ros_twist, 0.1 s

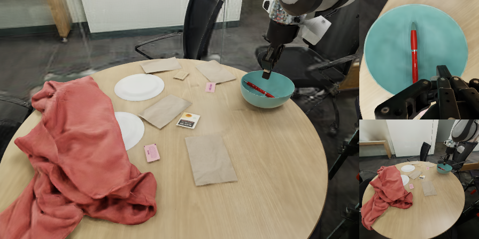R 463 -217 117, 6 0 -100, 22 98 1, 0. Camera 446 476 492, 32 -69 -65, -91 -40 -2

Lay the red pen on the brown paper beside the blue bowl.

twist: {linear: {x: 0.007, y: -0.077, z: -0.016}, angular: {x: -0.07, y: -0.20, z: 0.06}}
gripper: {position: 0.032}
